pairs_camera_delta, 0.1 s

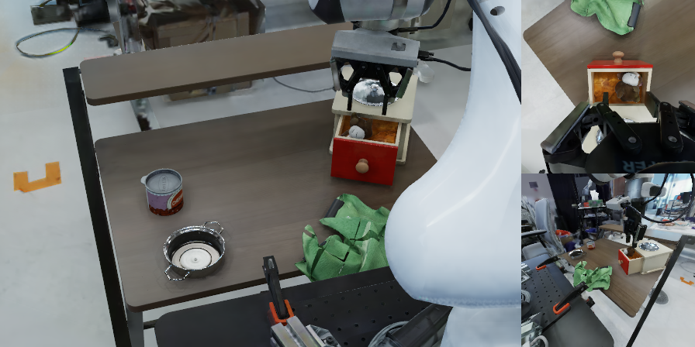R 189 -118 1301, 0 78 62, -97 -14 18, 58. Camera 898, 0 -76 -65

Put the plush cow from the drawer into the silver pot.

position x=-2 y=+1 z=-8 rotation rx=+1.5 ry=+0.3 rz=+0.3 grip=+1
